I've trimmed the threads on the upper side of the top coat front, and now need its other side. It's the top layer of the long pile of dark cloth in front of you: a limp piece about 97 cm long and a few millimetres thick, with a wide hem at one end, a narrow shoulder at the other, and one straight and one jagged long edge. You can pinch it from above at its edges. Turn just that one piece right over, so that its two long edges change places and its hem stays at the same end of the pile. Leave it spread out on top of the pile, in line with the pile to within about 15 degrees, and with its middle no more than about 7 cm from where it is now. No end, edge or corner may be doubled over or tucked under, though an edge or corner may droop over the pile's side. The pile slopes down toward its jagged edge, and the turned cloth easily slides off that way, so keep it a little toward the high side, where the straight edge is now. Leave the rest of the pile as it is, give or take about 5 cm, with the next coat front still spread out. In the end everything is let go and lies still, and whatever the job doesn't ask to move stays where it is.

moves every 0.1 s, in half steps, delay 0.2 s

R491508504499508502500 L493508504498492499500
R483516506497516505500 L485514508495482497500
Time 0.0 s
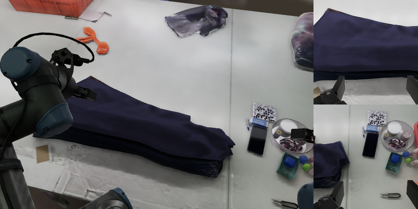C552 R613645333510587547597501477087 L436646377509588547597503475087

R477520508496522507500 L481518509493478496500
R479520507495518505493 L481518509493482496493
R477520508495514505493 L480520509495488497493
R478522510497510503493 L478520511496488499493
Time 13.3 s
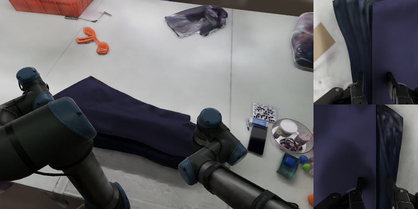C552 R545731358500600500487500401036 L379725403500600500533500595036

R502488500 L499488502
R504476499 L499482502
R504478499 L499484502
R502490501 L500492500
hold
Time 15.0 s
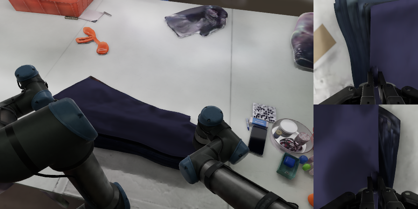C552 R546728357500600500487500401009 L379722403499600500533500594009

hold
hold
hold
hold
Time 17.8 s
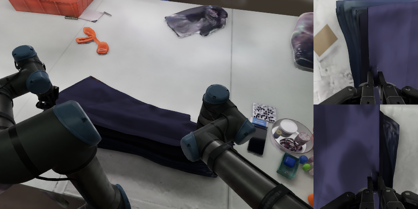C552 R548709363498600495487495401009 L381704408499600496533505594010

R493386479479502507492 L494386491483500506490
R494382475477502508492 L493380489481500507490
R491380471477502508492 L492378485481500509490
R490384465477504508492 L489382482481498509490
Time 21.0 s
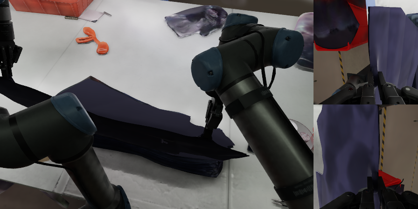C552 R537640333482583448484445418009 L374632388485590459529544585009

R507514519 L508518525
R508518525 L509522531
R508516523 L511522528
R508518525498500500492 L511522530
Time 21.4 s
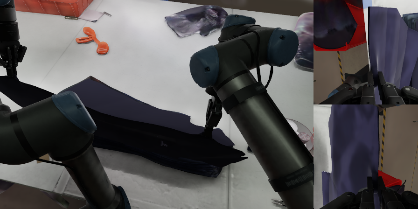C552 R538643336482583447484444418009 L375635392485590459529544585009

R504510517 L507516521
R505510519 L507516521
R505510519 L510518522
R508516525500502500492 L511522530
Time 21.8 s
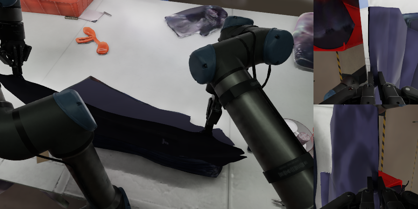C552 R540646340482582446484444419009 L376638396485590459529544585009

R506516525 L511520530
R506516525 L511520530502500500491
R506516525500502500492 L511522530
R508514525 L511522530
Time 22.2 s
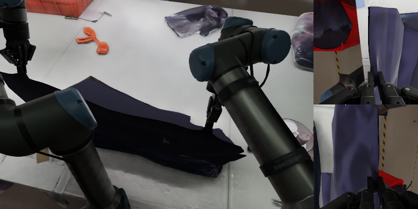C552 R541648343482582446483443419009 L378640400485590459529544585009

R506510517 L507518521
R504510517500502500492 L507516519
R504512517 L507518521
R508518523 L511524528
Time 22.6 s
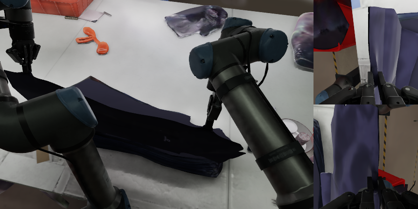C552 R542651347482582446482443420009 L379643405485590460529543585009

R508518523498502500492 L511524530
R508518523 L511524528501500498491
R506516523 L511522528
R506516523 L511522528
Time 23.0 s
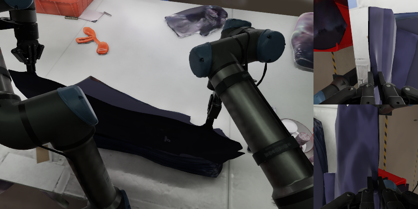C552 R543654350481582445481442420009 L381646409485590460529543585009

R506516523500502498492 L511524528
R507518521 L510524526
R507518521 L510526526502502500491
R507520521 L510526526
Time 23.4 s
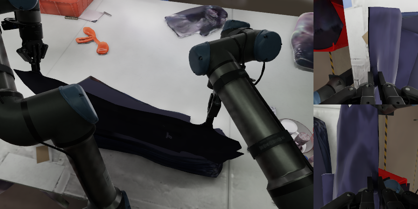C552 R545657354481581445480442421009 L382649413486591460530542586009

R505522521498502500492 L510528526
R505520521 L512526526501500498491
R505520521 L510526526
R505518521 L510526526
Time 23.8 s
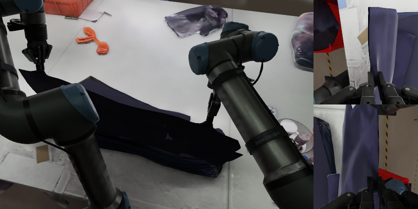C552 R546661357481581444480441422009 L384653418486591462530541586009

R505520521500502500492 L510528526
R507520521 L512526526502500500491
R507520521500502498492 L512526524
R507520521 L510528524
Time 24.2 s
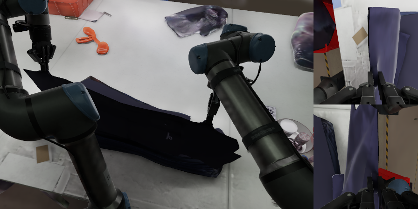C552 R547664360481581444479441422009 L385657422486592463530540587009

R505520521498502500492 L510528524501500498491
R505520521 L510528526
R505520521 L510528524
R505520519500502500492 L510528526502500500491
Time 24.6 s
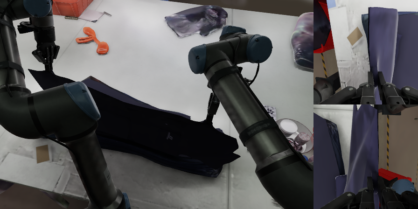C552 R548668364481580443478440423009 L387661426487592464531538587009

R507520519 L510528524
R507520521 L510528524
R507520521500502498492 L510530524
R508520523 L510528526501500498491
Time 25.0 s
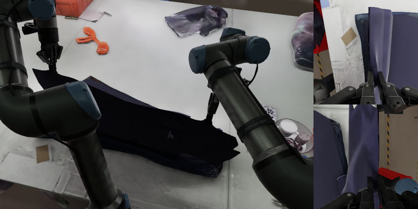C552 R549672367480580443477440423009 L388665431487593466531537588009

R507520521 L512528526
R508520523 L510528524
R507520521 L512530524
R506520523498502500492 L510528524501500498491
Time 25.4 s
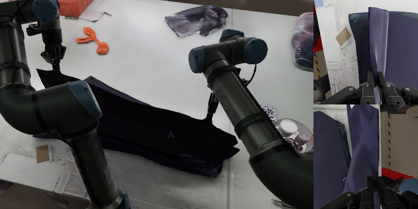C552 R550675370480580443476440424009 L390669435488593467531536588009

R505520521 L510526524
R505518521 L510528524
R507518521 L510530524500500500491
R508520523 L512528524
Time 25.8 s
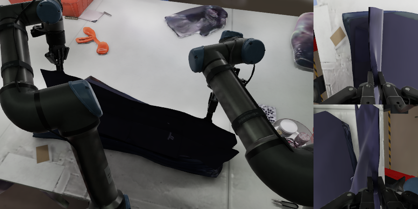C552 R551679374480579442476439425009 L391673439488594468531535589009

R508520523 L512528524502500500491
R508520523 L512530524
R508518523500502500492 L512528524
R508520523 L512530524501500498491
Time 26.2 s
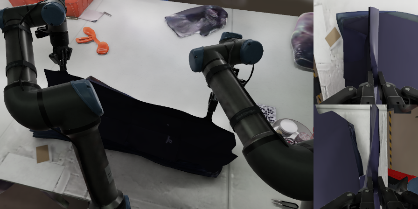C552 R553682377480579442476439425009 L392677443488594469531534589009

R505518521 L510528524
R505520521 L510530524
R507520521500502498492 L512530524
R508520523 L512528524501500498491
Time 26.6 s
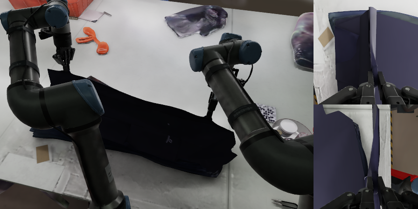C552 R554686380480579442475439425009 L394681447489595470531532589009

R508520523 L512528524
R507520521 L510530522
R507522521 L512532524502500500491
R508520523 L512530524
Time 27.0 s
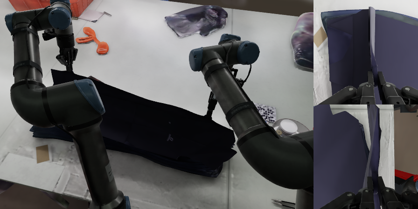C552 R555689384480579442474438426009 L395685451489595471531531590009

R508520523 L511528522
R507520521498502500492 L510530522
R507522519 L510528522501500498491
R507522519 L512530524
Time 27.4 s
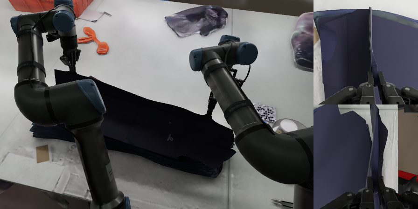C552 R556693387480579442474438426009 L397690455489595472531530590009

R507522521 L511530522
R507522521500502498492 L512532524502500500491
R507522521 L510530524
R507522521 L512530524
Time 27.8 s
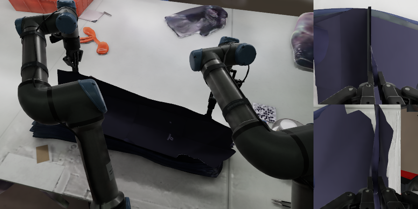C552 R557697391480578441473438426009 L398694459490596473531529591009

R507522521 L510530522501500498491
R507522519498502500492 L511530520
R507524519 L509530520
R507524519 L509534520
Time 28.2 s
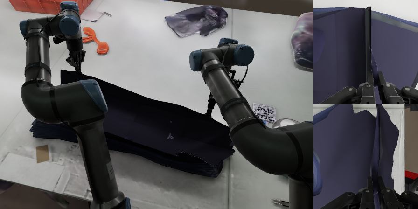C552 R558700394480578441472438427009 L400698463491596475532527591009

R507524519 L510532522502500500491
R507524519500502498492 L511532520
R507524519 L511532520
R507524519 L511532520501500498491
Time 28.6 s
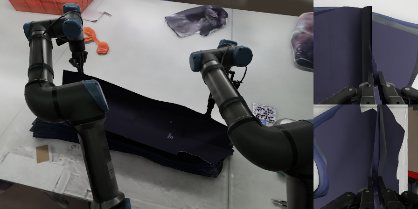C552 R559705397479577440472437428009 L401703467491597476532526591009

R505516513 L508524515
R505518511 L507524513
R505520511500502500492 L507530513
R506526515 L508536517
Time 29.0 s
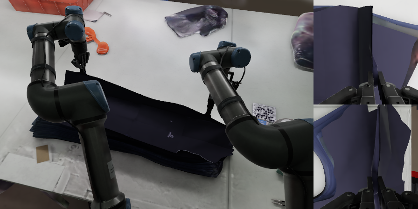C552 R560708399479577440471437428009 L402706470492597478532524592009

R506526515500504498492 L508536517
R506526515 L508534517502500500491
R506526515 L510534516
R505518511 L507526511
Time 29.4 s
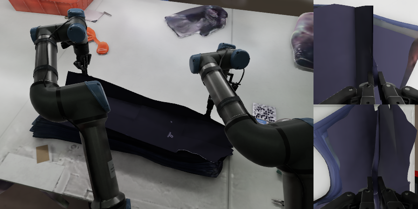C552 R561712401479577440470437429009 L403711473492597478532524592009

R505518511 L507528511
R505522511500502498492 L507530511
R505528513 L510538514
R505526511 L509536512
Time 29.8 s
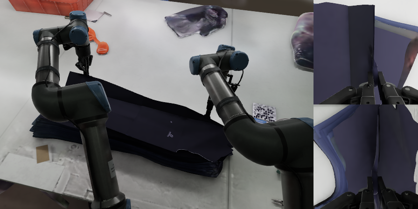C552 R562716403479577440469437429009 L404715475492597478532523592009

R503524512 L507534513
R502518510 L506528509
R502518508500502500492 L506526507
R503516505 L508526506
